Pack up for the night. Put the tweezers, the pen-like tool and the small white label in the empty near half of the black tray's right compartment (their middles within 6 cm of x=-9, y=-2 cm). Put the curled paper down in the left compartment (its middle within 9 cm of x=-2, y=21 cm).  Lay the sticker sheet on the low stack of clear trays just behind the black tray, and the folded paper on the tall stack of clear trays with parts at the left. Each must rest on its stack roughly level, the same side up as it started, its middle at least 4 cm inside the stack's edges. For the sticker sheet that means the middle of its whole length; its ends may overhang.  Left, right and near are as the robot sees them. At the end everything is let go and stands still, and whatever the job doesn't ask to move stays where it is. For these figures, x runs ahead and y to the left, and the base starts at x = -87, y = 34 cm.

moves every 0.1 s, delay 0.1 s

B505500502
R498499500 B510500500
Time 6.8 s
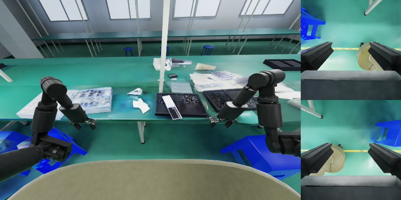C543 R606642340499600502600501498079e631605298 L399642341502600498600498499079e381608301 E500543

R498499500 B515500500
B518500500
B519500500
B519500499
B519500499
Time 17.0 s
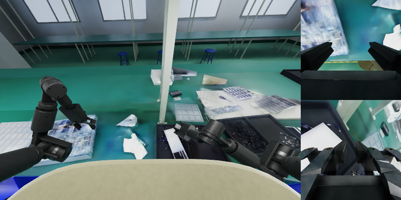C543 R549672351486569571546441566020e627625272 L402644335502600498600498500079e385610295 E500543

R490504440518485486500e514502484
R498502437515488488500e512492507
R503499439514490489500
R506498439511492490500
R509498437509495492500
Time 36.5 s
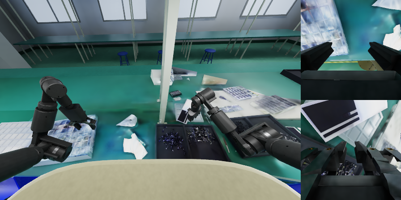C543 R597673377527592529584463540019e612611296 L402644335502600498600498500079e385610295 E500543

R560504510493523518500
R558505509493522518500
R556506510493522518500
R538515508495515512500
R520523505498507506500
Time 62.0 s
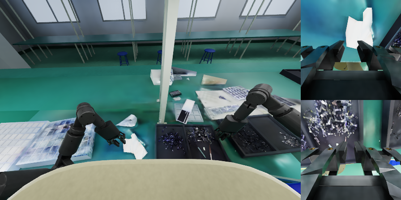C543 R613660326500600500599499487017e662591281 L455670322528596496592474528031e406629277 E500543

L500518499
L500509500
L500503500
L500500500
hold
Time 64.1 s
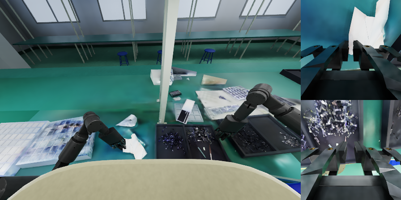C543 R613660326500600500599499487017e663589281 L455682321528596496593474525009e403633271 E500543

L500500500500500500491
L500500500500500500491
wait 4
L501488501
L501476502499501499491
L502458505499502499491
L503445506499502499491
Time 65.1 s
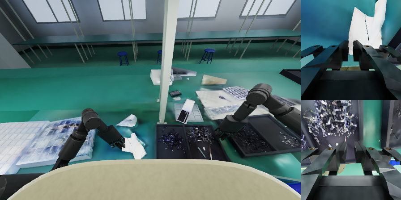C543 R613660326500600500599499487017e663589281 L455672321528596494593474525009e405629277 E500543

L503440507499503498491
L503439507498503498491
L500442507499502498491
L496445507499502498491e495466535
L482460509499502498491e475471527
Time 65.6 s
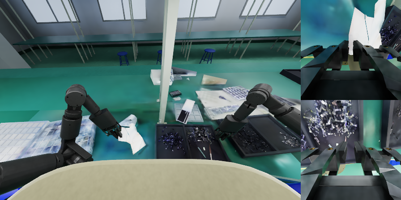C543 R613660326500600500599499487017e663589281 L455640325532594490593471522009e409616293 E500543

L468472512
L454485513502500499491
L445495514e443490498
L441500514e436488494
L439500514501500499491
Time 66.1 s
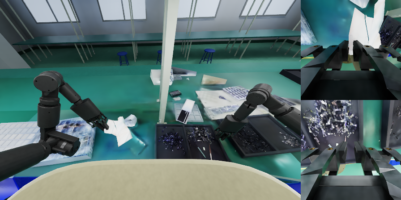C543 R613660326500600500599499487017e663589281 L430633332533594491593470520009e389606298 E500543

L441499514502499499491
L440500514
L440500514501499499491e453480486
L441499514502499499491e455477485
L440503510
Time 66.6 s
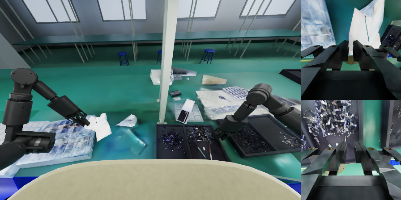C543 R613660326500600500599499487017e663589281 L397633339534594494593468519009e365598292 E500543

L441507507501499500491
L444514501
L445521495
L450527491
L454529490
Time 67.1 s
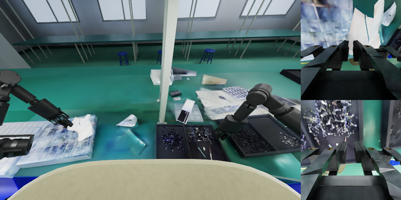C543 R613660326501600500599499487017e663589281 L368642339535594495592467518009e352592283 E500543

L459531491
L463532492
L467531492
L470529493
L475526495501500501491
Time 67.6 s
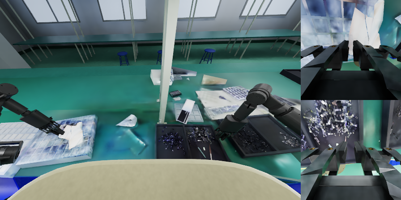C543 R613660326500600500599499487017e663589281 L349659334535593495592466519009e346592277 E500543

L479523496
L484519496501499501491
L488514497502499501491
L494507499501500501514
L498502500
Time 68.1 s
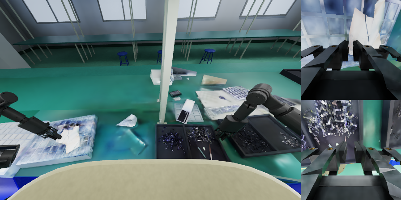C543 R613660326501600500599499487017e663589281 L341668332533594497593468518010e345592274 E500543

hold
L500500500500500500494
L500500500500500500492
L500500500500500500493
hold
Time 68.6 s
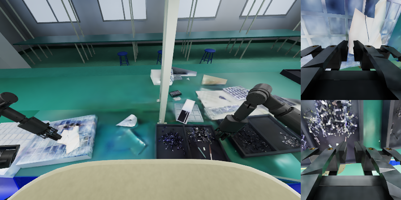C543 R613660326501600500599499487017e663589281 L341668333533594497593468518012e345592274 E500543

hold
hold
L500500500500500500514
L500500500500500500514
L500500500500500500510
hold
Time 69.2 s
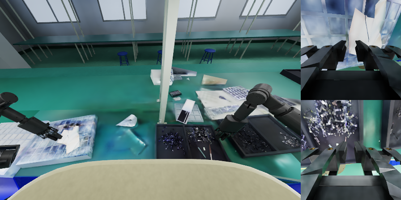C543 R613660326501600500599499487017e663589281 L341668333533594497593468518024e345592274 E500543

hold
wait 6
L499488500
L498475500
L506470505501502499500
L516469509503503499500
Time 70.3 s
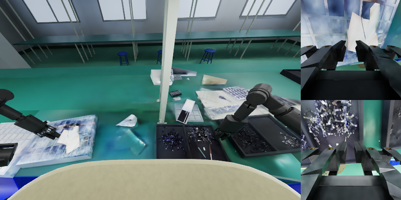C543 R613660326500600500599499487017e663589281 L341659333533594497593468517024e345591275 E500543

L534481518505506499500
L549494524507510498500
L555498526508511497500
L555498527508510497500
L555498528507510497500
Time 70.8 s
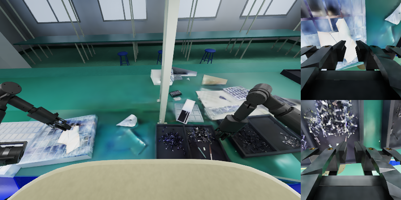C543 R613660326500600500599499487017e663589281 L365653346537593504593463498024e351595280 E500543

L555499528507510498500
L555500528508510498500
L555501527508510497500
L555503527508510497500
L555505528508510498500
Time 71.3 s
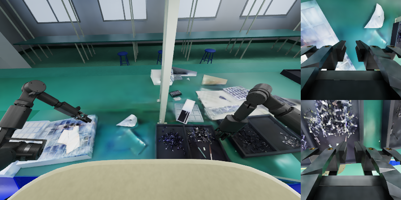C543 R613660326500600500599499487017e663589281 L395654361542590509589461475024e363600288 E500543

L555507528507510498507
L555509527507510497507
L555509527508510497508
L554510527508510498505
L554511527508510498506
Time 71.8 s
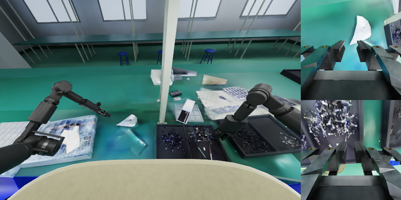C543 R613660326500600500599499487017e663589281 L425659376548586513580463452030e378602297 E500543

L554510527508510497505
L546516523506508498506
L537522519505507498500
L521529511503504499500
L509535504
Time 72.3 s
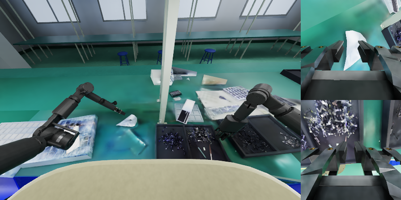C543 R613660326500600500599499487017e663589281 L446670388554583516570466437035e391599304 E500543

L503528501
L501518500
L501508500
hold
hold
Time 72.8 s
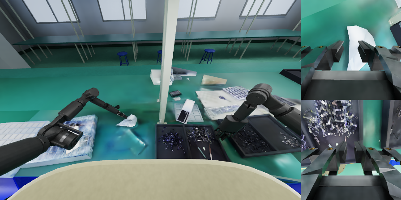C543 R613660326500600500599499487017e663589281 L446679388553583515571466438035e395600305 E500543

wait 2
L505507500500499500500
L510514500500497500500
L507514500
L502513500
L501506500500500500483
